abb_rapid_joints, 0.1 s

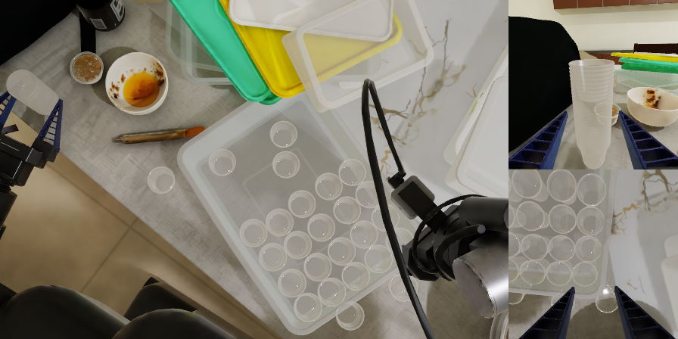R joints -58 -67 55 -113 -78 75 -104, 352 -189 97, 7 21 -97, 95 -31 0, 54. L joints 6 64 -76 -83 -92 94 -72, 235 433 70, 99 10 7, 10 -99 0, 70. Camera 196 5 965, 13 8 -99, 52 -85 0
T_ROB_R: MoveAbsJ [-58.2,-67.3,55.0,-112.8,-77.9,75.4,-104.0], vmax, fine, tool0;
T_ROB_R: g_MoveTo 53.9;
T_ROB_L: MoveAbsJ [5.8,63.6,-76.2,-82.9,-92.3,93.9,-72.1], vmax, fine, tool0;
T_ROB_L: g_MoveTo 69.6;

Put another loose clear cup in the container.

T_ROB_R: MoveAbsJ [-51.3,-75.0,52.3,-110.6,-81.3,67.9,-111.1], vmax, fine, tool0;
T_ROB_R: g_MoveTo 53.7;
T_ROB_L: MoveAbsJ [6.5,63.4,-75.3,-83.0,-92.5,93.7,-72.2], vmax, fine, tool0;
